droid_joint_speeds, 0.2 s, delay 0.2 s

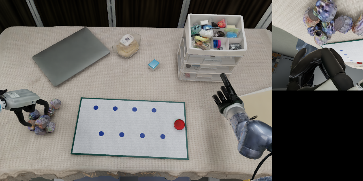R joints 14 -82 47 -115 -1 59 46, 444 -321 187, 93 5 36, 34 -44 -83, 97, tips -22 72 134, -29 157 134, -30 80 81, -46 82 72, -61 84 62. L joints -42 -68 20 -52 119 64 -62, 327 346 82, -54 -45 -71, 76 -63 -17, 59, tips 25 90 121, 42 140 132, 35 83 74, 52 79 71, 66 78 58. Camera 9 -4 871, 49 -1 -87, 0 -100 1

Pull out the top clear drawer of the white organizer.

[0.44, -0.09, 0.21, 0.50, 0.46, -0.15, 0.03, 0.00, 0.000, 0.000, 0.000, 0.000, 0.000, 0.000, 0.000, 0.000, 0.000, 0.000, 0.000, 0.000, 0.000, 0.000, 0.000, 0.00, 0.00, 0.00, 0.00, 0.00, 0.00, 0.00, 0.42, 0.000, 0.000, 0.000, 0.000, 0.000, 0.000, 0.000, 0.000, 0.000, 0.000, 0.000, 0.000, 0.000, 0.000, 0.000]
